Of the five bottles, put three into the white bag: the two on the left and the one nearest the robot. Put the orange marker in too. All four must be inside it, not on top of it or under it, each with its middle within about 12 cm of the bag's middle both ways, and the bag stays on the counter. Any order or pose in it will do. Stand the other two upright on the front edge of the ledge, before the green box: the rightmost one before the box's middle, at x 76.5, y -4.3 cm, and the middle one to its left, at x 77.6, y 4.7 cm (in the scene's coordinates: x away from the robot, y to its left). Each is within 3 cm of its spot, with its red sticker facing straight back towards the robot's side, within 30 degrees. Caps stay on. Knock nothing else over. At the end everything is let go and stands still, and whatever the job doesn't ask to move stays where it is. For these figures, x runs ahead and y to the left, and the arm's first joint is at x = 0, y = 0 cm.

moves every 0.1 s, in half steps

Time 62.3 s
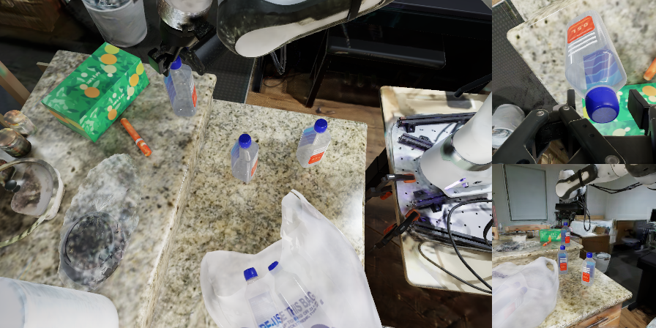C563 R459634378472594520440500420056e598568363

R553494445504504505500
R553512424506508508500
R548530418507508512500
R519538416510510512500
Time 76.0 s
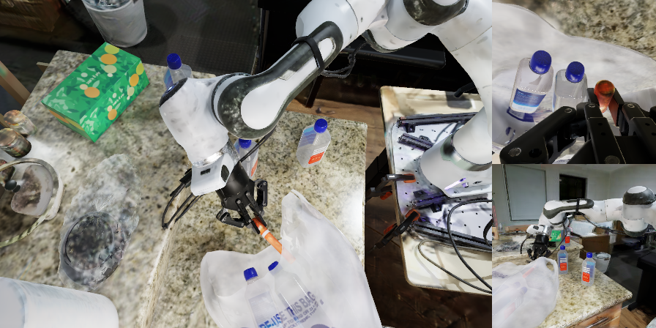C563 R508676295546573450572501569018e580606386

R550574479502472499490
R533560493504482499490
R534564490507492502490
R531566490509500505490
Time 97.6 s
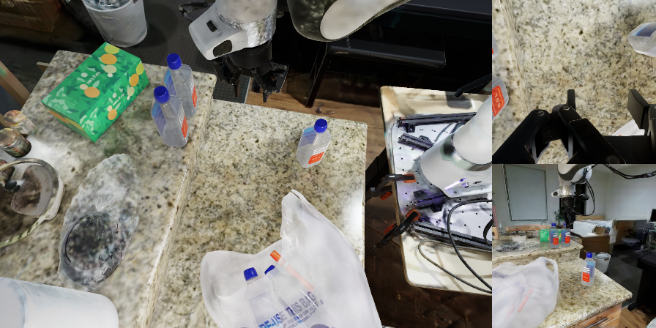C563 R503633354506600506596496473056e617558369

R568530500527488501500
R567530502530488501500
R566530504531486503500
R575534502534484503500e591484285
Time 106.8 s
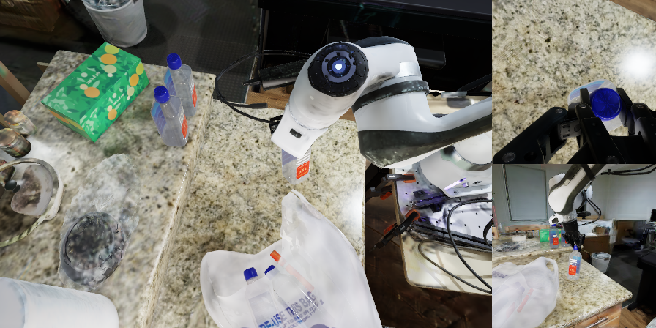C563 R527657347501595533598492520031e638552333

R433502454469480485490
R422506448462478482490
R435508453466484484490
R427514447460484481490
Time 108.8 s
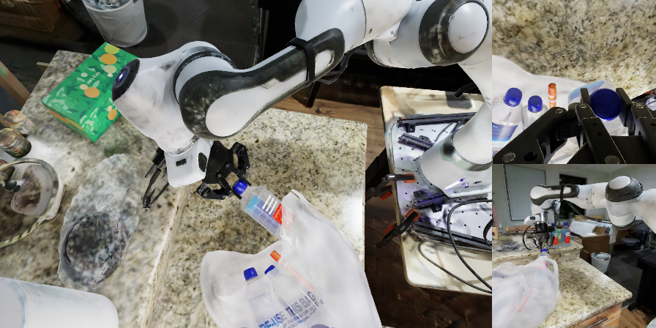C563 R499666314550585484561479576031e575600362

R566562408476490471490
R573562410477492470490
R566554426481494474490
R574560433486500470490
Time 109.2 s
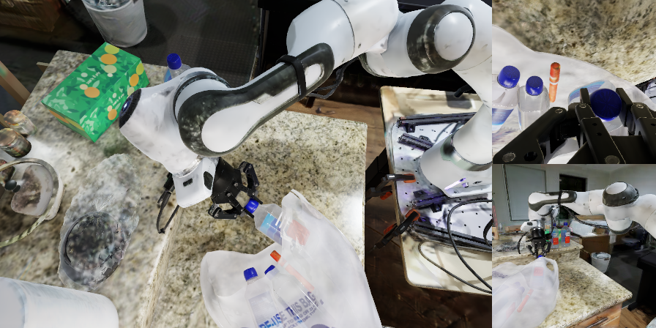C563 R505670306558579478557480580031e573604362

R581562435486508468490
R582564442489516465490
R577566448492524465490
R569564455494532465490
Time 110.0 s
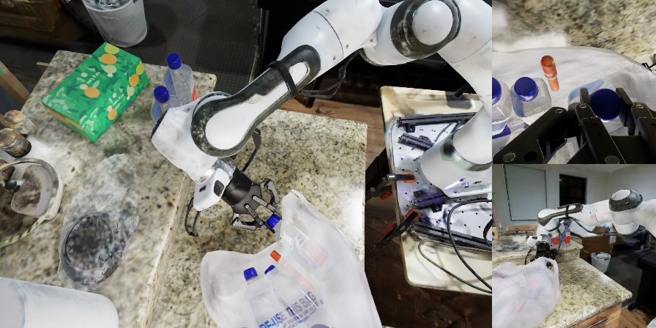C563 R519683300569558456568471568031e575609375

R581564450498528473490
R576556447499520480490
R566546445500514484490
R557538447501512486490
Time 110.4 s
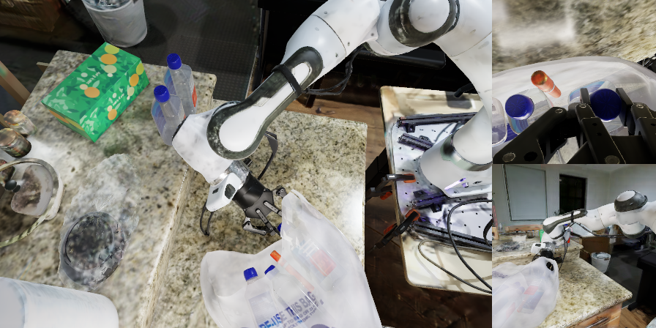C563 R525689297568553449571468563031e577609382

R549534453503508487490
R543532458502508490490
R537532461502506490490
R536532462502506490490
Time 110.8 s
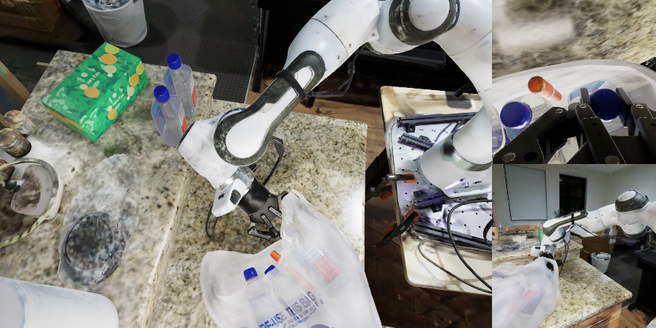C563 R528691295568552448572468562031e578609383

R536532465502506490490
R534532463502506490490
R533530467502506490490
R530528470502506490490
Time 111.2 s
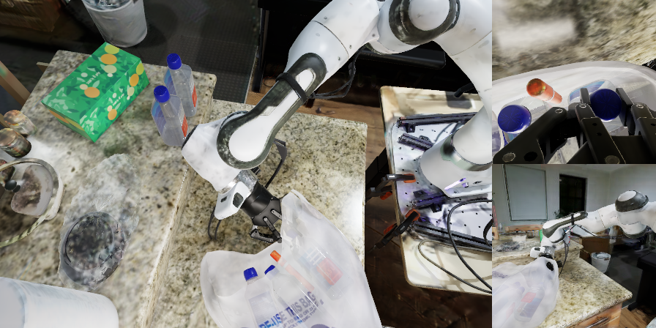C563 R530692293568552448572468562031e578609383

R527526472502506490490
R525524474502506490490
R525524474502506490490
R522522476504504492490
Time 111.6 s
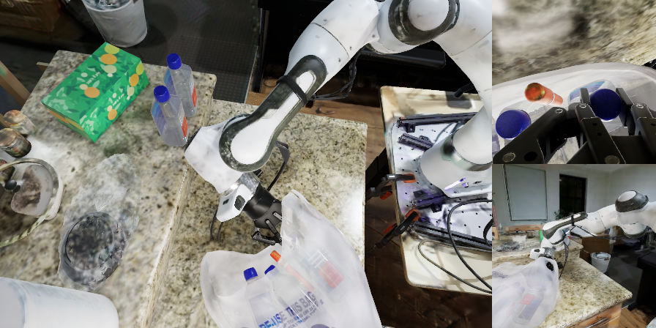C563 R531693292568551447572466561031e578609383

R516518481503502495490
R507510489
R499502496
hold
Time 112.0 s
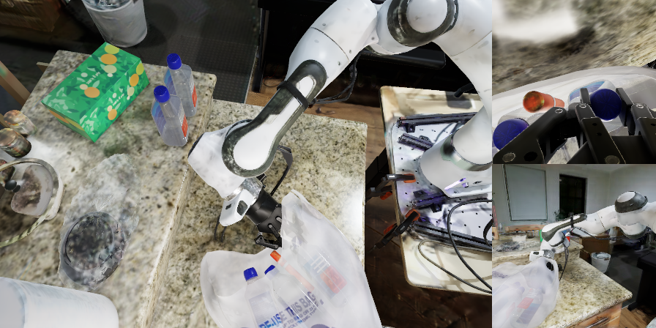C563 R533695290569549447572464559031e577610383

hold
hold
hold
R498502501500498500514
R498502501500498500513
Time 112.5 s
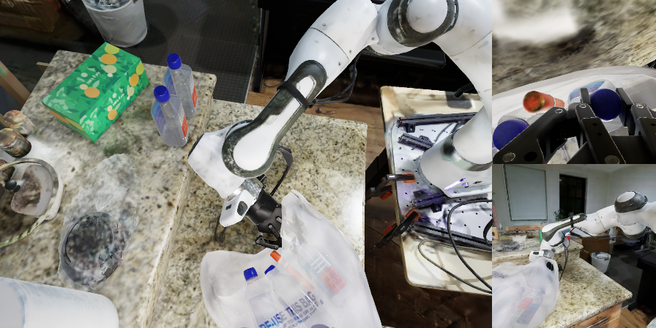C563 R533695290569549447572464559035e577610383

R498502501500500500513
R498502501500500500506
hold
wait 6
R492492506495494507500
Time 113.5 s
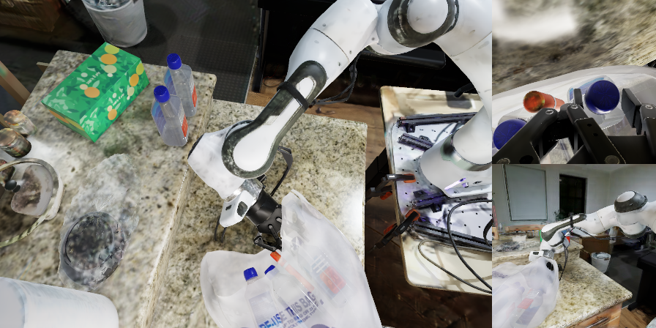C563 R533695290569549447572463559044e577610382

R486484509492488512500
R465472524493482516500
R446458538498476520500
R435454547502476522500
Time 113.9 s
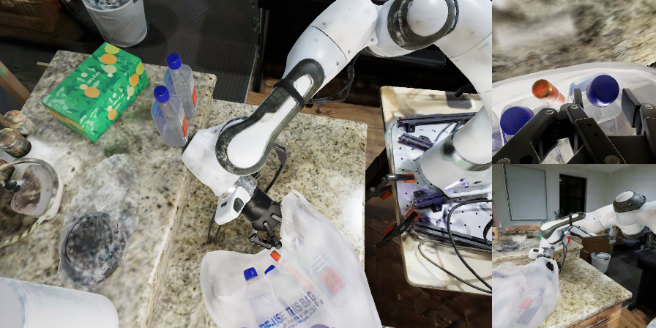C563 R530694291569551448571469563044e577610381

R440474556513472525500
R449498561523468530500
R471494577524474529500
R487480590523482528500
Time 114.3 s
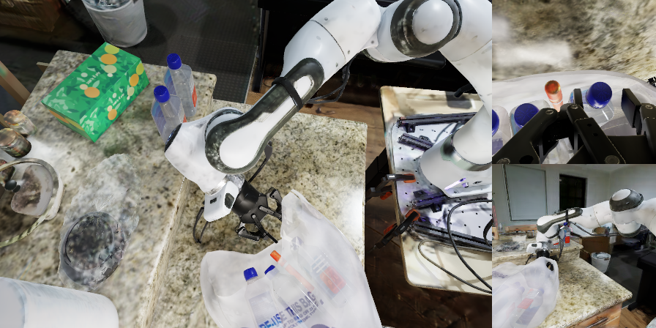C563 R521692298566563460567473569044e576607376

R500464602519490526500
R495440606518502524500
R488420601516512523500
R475430547513516518500
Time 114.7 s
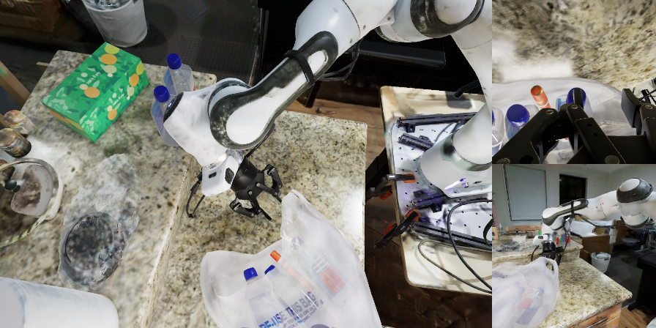C563 R518686310560571464570475567044e580599379

R467446499512518511500
R470468458508516504500
R470480442506516500500
R475470427506518498500
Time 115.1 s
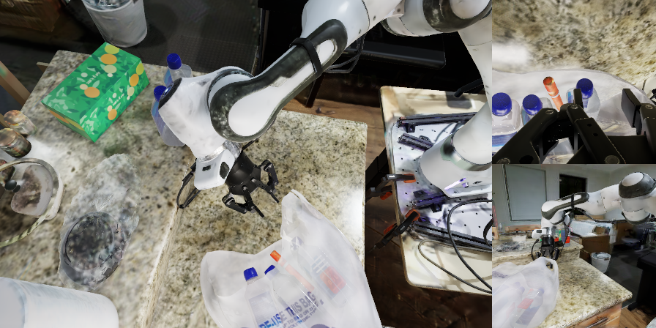C563 R513679308554576463576475561044e581594377

R481456419506522498500
R488462439506520498500
R492472465504514499500
R495480488503510500500
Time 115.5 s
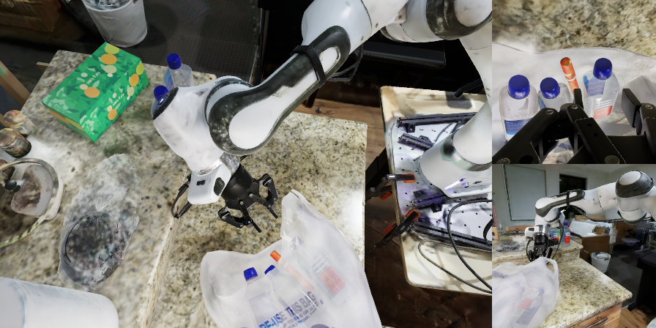C563 R511675299552576462579473555044e580594373

R496484498502508499500
R497486500502508499500
R497486500502506499500
R500488500
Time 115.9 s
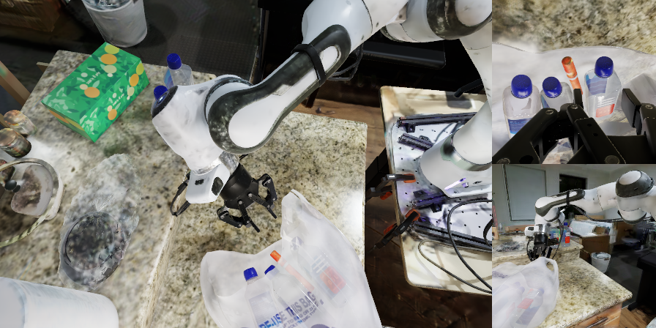C563 R511675299552576462580473553044e580594373

R500490500
R503494500
hold
R504502502
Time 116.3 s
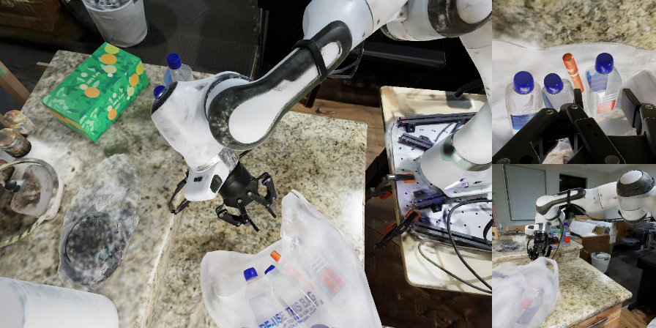C563 R510673299551576461581473552044e581593374

R506504500
R506504500
R506504500
R504504502
R503504503
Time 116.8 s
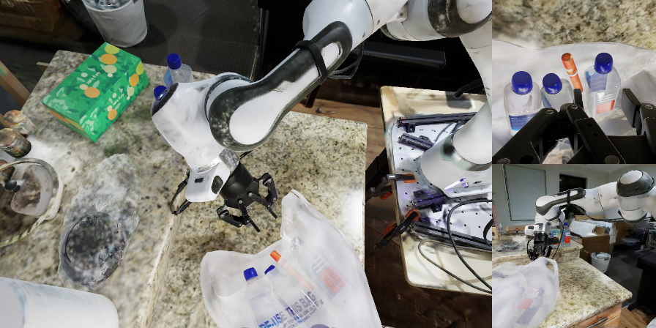C563 R511673299552576461580473553044e581593374

hold
hold
hold
hold
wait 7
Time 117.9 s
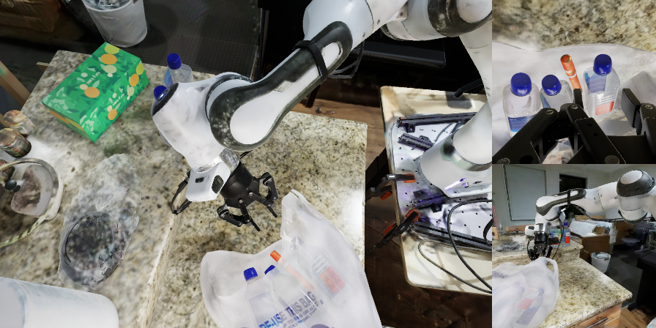C563 R511674299552576461580472553044e581593374

hold
hold
hold
hold
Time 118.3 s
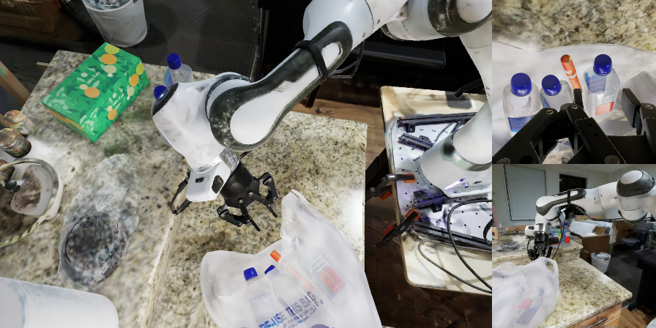C563 R511674299552576461580472553044e581593374

hold
hold
hold
hold
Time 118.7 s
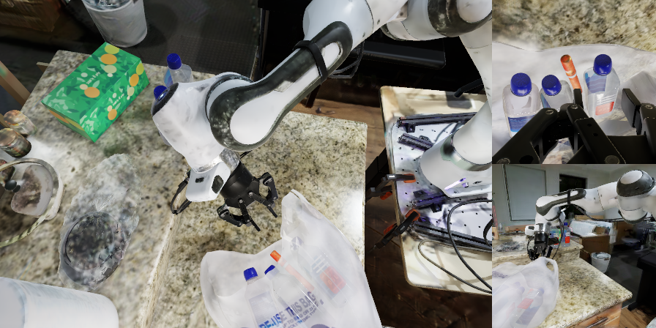C563 R511674299552576461580472553044e581593374

done
